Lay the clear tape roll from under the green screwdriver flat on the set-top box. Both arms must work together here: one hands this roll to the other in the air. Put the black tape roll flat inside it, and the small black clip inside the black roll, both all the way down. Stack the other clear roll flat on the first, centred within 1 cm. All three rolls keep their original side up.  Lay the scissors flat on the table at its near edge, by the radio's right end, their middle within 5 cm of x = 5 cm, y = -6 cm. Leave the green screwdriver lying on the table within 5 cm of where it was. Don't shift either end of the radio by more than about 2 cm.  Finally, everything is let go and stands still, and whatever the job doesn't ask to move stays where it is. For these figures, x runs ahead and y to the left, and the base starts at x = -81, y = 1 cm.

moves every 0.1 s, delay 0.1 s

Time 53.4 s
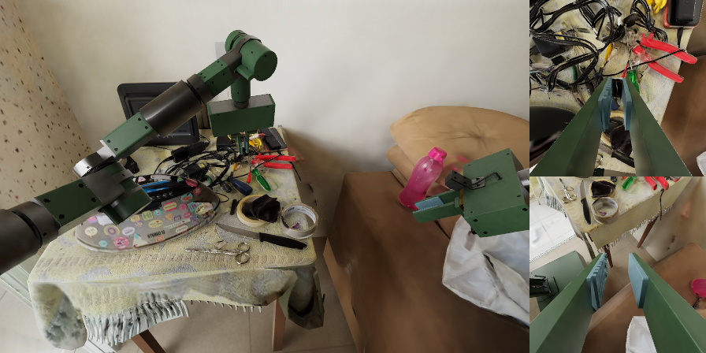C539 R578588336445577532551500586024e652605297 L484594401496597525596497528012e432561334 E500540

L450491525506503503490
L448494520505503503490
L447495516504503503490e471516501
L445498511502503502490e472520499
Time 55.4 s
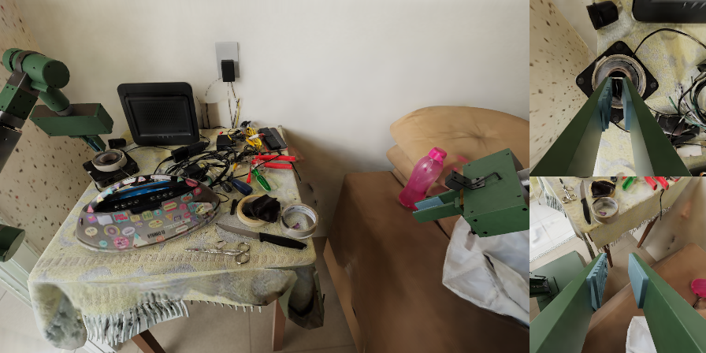C539 R578588336445577532550500586024e652605298 L379600409497593538600500509012e365585320 E500540

L500506500
hold
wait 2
L499503507
L498508513
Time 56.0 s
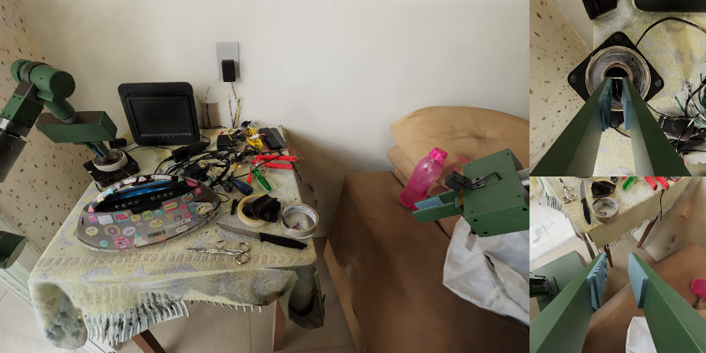C539 R578588336445577532551500586024e652605298 L380604409497593537600500509012e365587319 E500540

L499510509
L500511503
L500509499
L500508497
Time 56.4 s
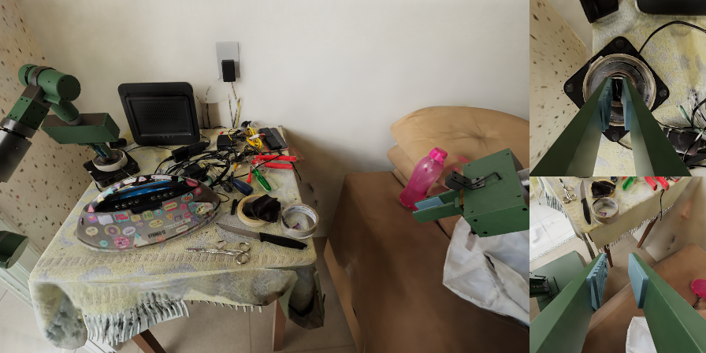C539 R578588336445577532551500586024e652605298 L379608412497593537600500509012e366588319 E500540

L500506498
L500505500
L500502500
hold
